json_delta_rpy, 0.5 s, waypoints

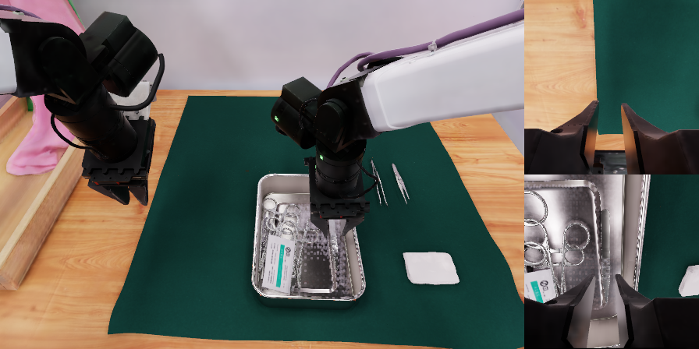R 264 -111 47, 29 -11 -95, -4 -99 10, 22. L 265 188 119, 36 0 -93, 0 -100 -1, 25. Camera -69 -10 494, 71 2 -70, 2 -100 -1

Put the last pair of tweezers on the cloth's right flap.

{"right": {"position": {"x": -1.4, "y": -1.8, "z": -28.9}, "rotation": {"roll": 0.1, "pitch": 0.1, "yaw": -0.2}}, "left": {"position": {"x": -0.2, "y": 0.0, "z": -0.2}, "grip": 0.31}}
